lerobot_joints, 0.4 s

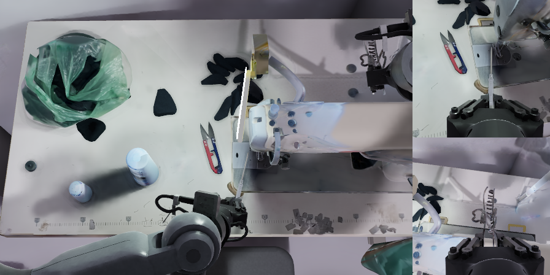R joints 89 54 -146 113 147 -23 19, 489 -325 287, 36 -5 -93, 11 -99 10, 21. L joints 40 -65 43 -108 -84 22 -66, 328 -83 45, 45 -31 -84, -23 -95 22, 9. Camera 110 -16 1091, 32 0 -95, -1 -100 0
{"right_j1.pos": 88.8, "right_j2.pos": 53.6, "right_j3.pos": -146.0, "right_j4.pos": 113.1, "right_j5.pos": 147.4, "right_j6.pos": -23.1, "right_j7.pos": 19.5, "right_grip.pos": 24, "left_j1.pos": 40.4, "left_j2.pos": -64.9, "left_j3.pos": 43.4, "left_j4.pos": -108.5, "left_j5.pos": -84.2, "left_j6.pos": 22.0, "left_j7.pos": -65.6, "left_grip.pos": 10}

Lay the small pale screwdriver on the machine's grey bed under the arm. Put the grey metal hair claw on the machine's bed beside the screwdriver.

{"right_j1.pos": 96.8, "right_j2.pos": 51.4, "right_j3.pos": -147.6, "right_j4.pos": 123.7, "right_j5.pos": 150.1, "right_j6.pos": -22.9, "right_j7.pos": 25.2, "right_grip.pos": 0, "left_j1.pos": 41.0, "left_j2.pos": -67.3, "left_j3.pos": 47.1, "left_j4.pos": -106.8, "left_j5.pos": -81.1, "left_j6.pos": 22.4, "left_j7.pos": -63.0, "left_grip.pos": 0}
